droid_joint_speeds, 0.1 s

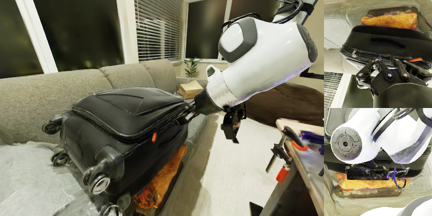R joints -43 20 48 -146 -137 145 136, 516 49 351, 70 -19 -69, 17 98 -10, 37. Camera 376 427 579, 45 -79 -42, -88 -48 -2

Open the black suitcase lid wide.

[-0.01, 0.00, 0.00, 0.00, -0.02, 0.00, 0.01, 0.58]
